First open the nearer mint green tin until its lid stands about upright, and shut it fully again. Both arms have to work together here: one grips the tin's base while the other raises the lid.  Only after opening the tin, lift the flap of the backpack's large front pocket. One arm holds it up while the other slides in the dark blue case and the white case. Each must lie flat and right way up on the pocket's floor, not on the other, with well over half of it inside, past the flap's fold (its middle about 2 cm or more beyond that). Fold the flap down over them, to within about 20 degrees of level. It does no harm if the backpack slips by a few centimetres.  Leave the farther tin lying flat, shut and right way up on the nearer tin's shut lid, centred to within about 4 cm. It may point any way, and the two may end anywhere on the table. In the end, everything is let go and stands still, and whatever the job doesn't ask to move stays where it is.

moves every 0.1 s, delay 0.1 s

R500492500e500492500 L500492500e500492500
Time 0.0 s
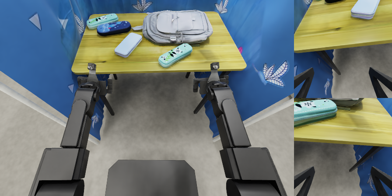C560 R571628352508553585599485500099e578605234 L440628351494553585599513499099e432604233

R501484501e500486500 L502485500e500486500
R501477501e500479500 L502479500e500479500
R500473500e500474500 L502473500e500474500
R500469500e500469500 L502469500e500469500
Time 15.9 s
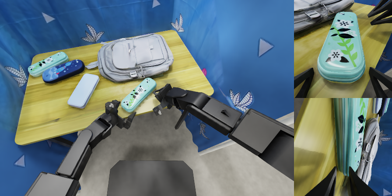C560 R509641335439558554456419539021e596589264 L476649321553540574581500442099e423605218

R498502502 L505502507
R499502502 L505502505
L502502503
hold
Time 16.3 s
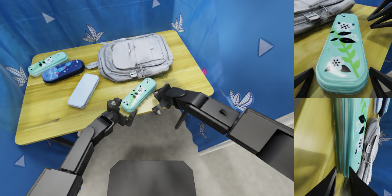C560 R508642336439558554457419539021e595589264 L478649324553540575581500442099e424605220

L500502499
L500502499
L500502499
L500502499
hold
L500502499
hold
R499500501501499500500 L500501499500500500460
R498500502 L500501499500500500460
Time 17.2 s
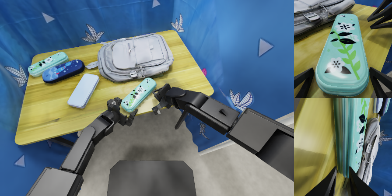C560 R508642336438558554456418538021e594589265 L478649324553540575581500442082e424605220

R498501503 L500502498499500501460
R496501503 L500501498499500501460
R495500502 L500501498500500500460
R496501502 L500501498500500500460
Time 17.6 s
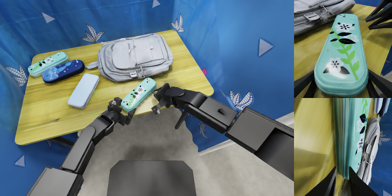C560 R507642337438558554456418538021e594589265 L478649324553540575581500442078e424605220

R498500502 L500501498
L500501499
hold
hold
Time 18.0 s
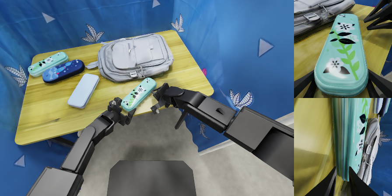C560 R507643337438558554456418538021e592589266 L478649324553540575581500442078e424605220

L500501498
L500501498
R496500502
R493500505499501501500
R492499506
R495499504
R498499504
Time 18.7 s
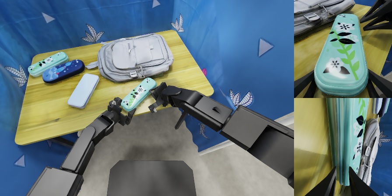C560 R504643339438557553457418538021e590589267 L478649324553540575581500442078e424605220

R498500505
R495499506
R494498505
R498499503
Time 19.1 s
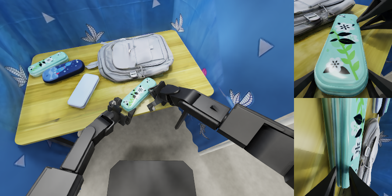C560 R503643340438558554457418538021e589589268 L478649324553540575582500442078e424605220

R498500501
R499500501
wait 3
R497495502
R496490503
R493484505
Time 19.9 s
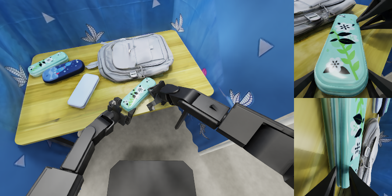C560 R503643340439559553456419539021e588589269 L477649324553540575582500443078e424605220

R492479506
R488476509499500498500
R485476509496500495500
R481476511494499492500
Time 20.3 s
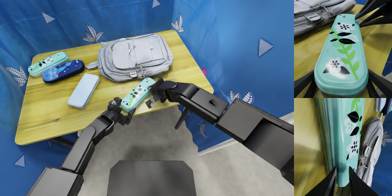C560 R502641342444567549450426545022e586586274 L477649324552540575582501443078e424605220

R478474513493499491500
R477473515493499491500
R477477515492499491500 L502501498
R478481514492499490500 L505501496
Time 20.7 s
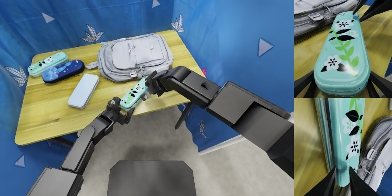C560 R499637344460585534437448557023e576579286 L476649325551540577583501444078e424605220

R478483515492499490500 L506501496
R477484515492499490500 L507501495
R476484516492500490500 L509501495499503500490
R479485514497500495500 L510501494499504500490
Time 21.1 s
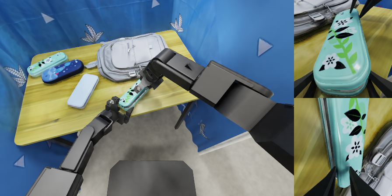C560 R497636346476595520429469563023e566572294 L474649326549540577584501446078e424605220

R480486513 L512501493499504499490
R483490510502499502500 L514501492499505499490
R481490511502499502500 L514501491499505499490
R478487513503499502500 L514501491499505499490
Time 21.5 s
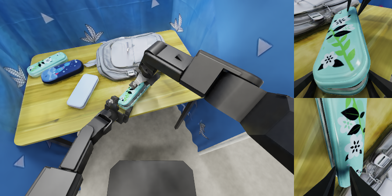C560 R495636348480597517429474565024e559567298 L473649326548540578584502446078e424605220

R477485513503499503500 L515501491499505499490
R476484513504498503500 L516501491499505499490
R478484512505498504500 L517501490499506499490
R481485510505498504500 L518501490499506498490
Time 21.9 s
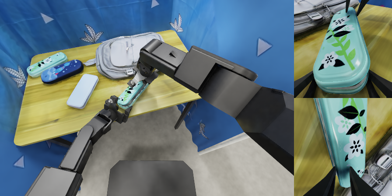C560 R494636349481597515429476566024e555565300 L472649327548540578585502447078e424605220

R482485509505498504500 L518501489499506498490
R482485509505498504500 L519501489499506498490
R482485509505498504500 L519501489499506498490
R482485508505498504500 L519501489499506498490
R482485508505498504500 L519501489499506498490
R482485508505499504500 L519501489499506498490
R490489502510499510500 L519501489499506498490
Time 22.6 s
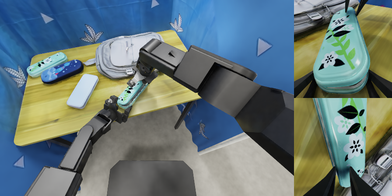C560 R494636350482597515428476566024e558567298 L472649327548540578585502447078e424605220

R497492496515499517500 L519501489499506499490
R504494488516498522500 L521502488498506499490
R512500480513498519500 L521501488498506498490
R514503477512498517500 L514501491499503498490
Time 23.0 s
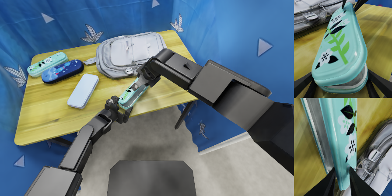C560 R494635349462585535436448556023e570576290 L474649326550541576583502444078e424605220

R517505478511499515500 L510501493
R514504483507500509500 L508501495
R513503487506500508500 L507501496
R509499491508500511500 L507501496
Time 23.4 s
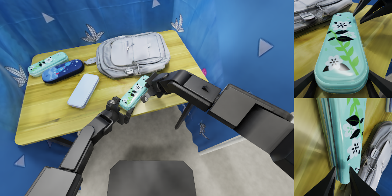C560 R499638343449573545444432548023e583583279 L475649325551540576582502443078e424605220

R512501490507500510500 L507501496
R516509488502501505500 L507501496
R511508491501501503500 L507501496
R505501496503501504500 L507501496
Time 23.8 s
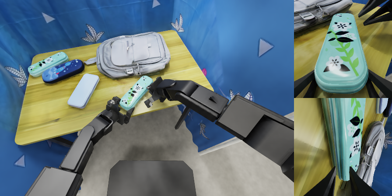C560 R501639341442565550451424543023e588586273 L476649325551540576582502443078e424605220

R506504496503501504500 L507501496
R510510494502501504500 L507501496
R513512494502501503500 L507501496
R514512497 L507501496
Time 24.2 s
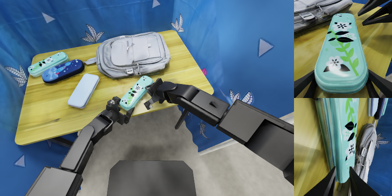C560 R500639340437557553457418537023e589588271 L476649325551540576582502443078e424605220

R513510497 L507501496
R510506498 L507501496
R509504498 L507501496
R508504498 L507501496
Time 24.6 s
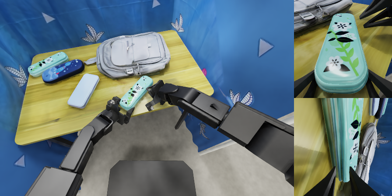C560 R501640340438557553456418537023e589588270 L476649325551540576582502443078e424605220

R509504498 L507501496
R507503499 L507501496
R503501500 L507501496
L507501496
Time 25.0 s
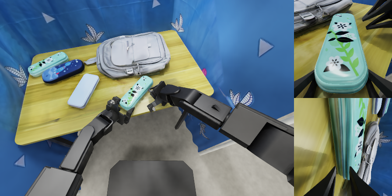C560 R503642339439558553456419538023e590588269 L476649325551540576582502443078e424605220

L507501496
L507501496
R494499505500497501500 L507501496
R490499509501495501500 L507501496
R494502510501496499500 L507501496
R490498511501497500500 L507501496
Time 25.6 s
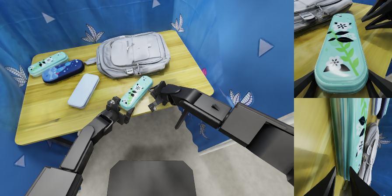C560 R504643341436558551456418537023e589588270 L476649325551540576582502443078e424605220

R487497508500496500500 L507501496
R488500506500496499500 L507501496
R491499507 L507501496
R491499506 L507501496
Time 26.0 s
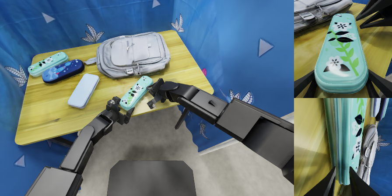C560 R501642343435557549455418535023e587587273 L476649325551540576582502443078e424605220

R489499505 L507501496
R487498505 L507501496
R490497505 L507501496
R491497504 L507501496
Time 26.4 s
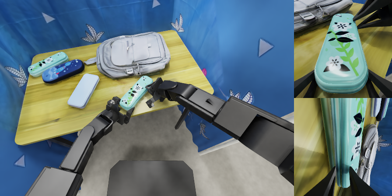C560 R500643344434558549455418536023e586587274 L475649325551540576583502444078e424605220

R491497503 L507501496
R491497503 L507501496
R491497503 L507501496
R491497503 L507501496
R491497503 L507501496
R491497503 L507501496
R490493504 L507501496
R488488505 L507501496
R486483506 L507501496
R485479507 L507501496
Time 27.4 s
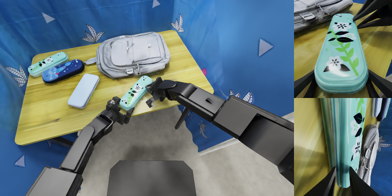C560 R500643344435559548453420537023e586586275 L475649325551540576583502444078e424605220

R484475509502499502500 L507501496
R481473509502498503500 L507501496
R481477506503498502500 L507501496
R483480505503498503500 L507501496
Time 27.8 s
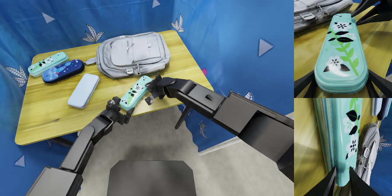C560 R499641345437561548452421538023e585585276 L476649325551540576583502444078e424605220

R482480505503498503500 L507501496
R483480505503498503500 L507501496
R483480505503498503500 L507501496
R482480505503498504500 L507501496
R482480505503498504500 L507501496
R483481505503498503500 L507501496
R483481505504498503500 L507501496
R482477505504498505500 L507501496
R482473505505498506500 L507501496
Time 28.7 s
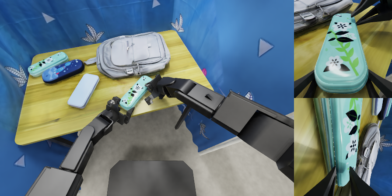C560 R499640346437561548452421538023e585585276 L475649325551540576583502444078e424605220

R481471506506498507500 L507501495
R482469505506498508500 L507501495
R484473504505498506500 L509501494499503499490
R490485502502498503500 L507501496
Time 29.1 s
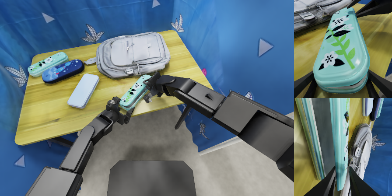C560 R495633347432554550457416532023e585585276 L476649325551540576583502444078e424605220

R496496500 L506501496
R498499500 L505501497
R499499501 L505501497
R499499501 L505501497
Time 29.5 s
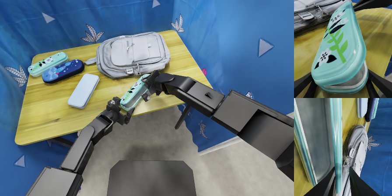C560 R494632348432553550457415532023e585585277 L476649325552540576582501443078e424605220

L505501497
L505501497
L505501497
L505501497
L505501497
L505501497
R497501501495500493500 L505501497
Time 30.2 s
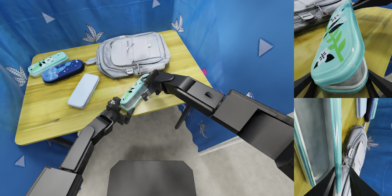C560 R494632348432553550458415532023e584584279 L476649325552540576582501443078e424605220

R494501503491500487500 L505501497
R489493508492499486500 L505501497
R488494508492499486500 L505501497
R491501506491500485500 L505501497
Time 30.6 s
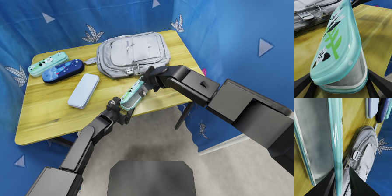C560 R491631349443571541443430543023e578579286 L476649325552540576582501443078e424605220

R495506505490501484500 L505501497
R496505506490501484500 L505501497
R496503508490501484500 L505501497
R495502510490501484500 L505501497
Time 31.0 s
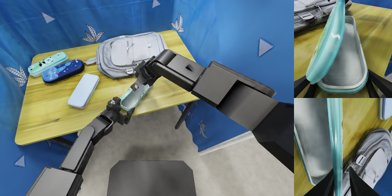C560 R488631351460587529430450552023e565570295 L476649325552540576582501443078e424605220

R496503509490501484500 L505501497
R501504507494501489500 L505501497
R503506506497501494500 L505501497
R504508504498501496500 L504501497
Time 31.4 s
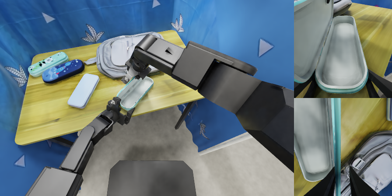C560 R483630353470593520424464555023e552561302 L476649324552540576582501443078e424605220

R506509505498502496500 L504501497
R502504506499502497500 L504501498
R499502506499501497500 L504501498
R499503505499500497500 L504501498
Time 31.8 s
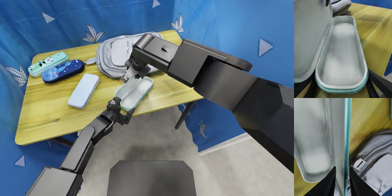C560 R483630354472594518424467557023e549559302 L476649324552540575582501443078e424605220

R503503505500501497500 L504501498
R507504503500501497500 L504501498
R508505502 L504501498
R508505502 L504501498
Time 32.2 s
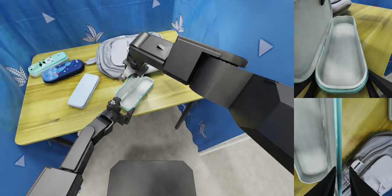C560 R482630355473595518424468557023e546558303 L476649324552540575582501443078e424605220

R507504502 L504501498
R506503502 L504501498
R505503501 L504501498
R503502501 L504501498
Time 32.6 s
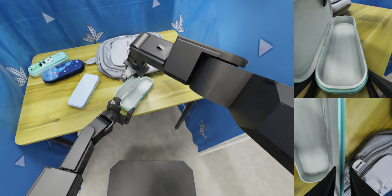C560 R483631355474595518424469557023e546557303 L476649324552540575582501443078e424605220

R502501500 L504501498
L504501498
L504501498
L504501498
R511502493 L504501498
R521504485 L504501498
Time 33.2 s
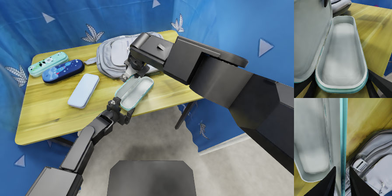C560 R484631355476595519423470557023e550560302 L476649324552540575582501443078e424605220

R521505483504500508500 L504501498
R519509482507500514500 L503501498
R514509481509499518500 L503501498
R509504484510499519500 L503501498
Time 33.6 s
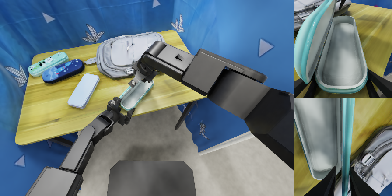C560 R492634351464589528428454553023e565569296 L476649324552540575582501443078e424605220

R506501486510499519500 L503501498
R508503488511499518500 L503501498
R512507487510500516500 L503501498
R515511486507501513500 L503501498
